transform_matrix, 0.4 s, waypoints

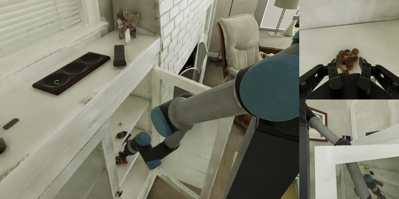R 656 -121 69, 55 -6 -83, -10 -99 0, 52. Camera 153 547 1101, 35 -73 -59, -90 -43 0
matrix: 0.826 -0.105 0.554 0.656 -0.089 -0.994 -0.056 -0.121 0.557 -0.003 -0.831 0.069; gripper: 0.052

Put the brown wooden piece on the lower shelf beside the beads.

matrix: 0.825 -0.100 0.556 0.636 -0.084 -0.995 -0.053 -0.116 0.559 -0.003 -0.829 0.083
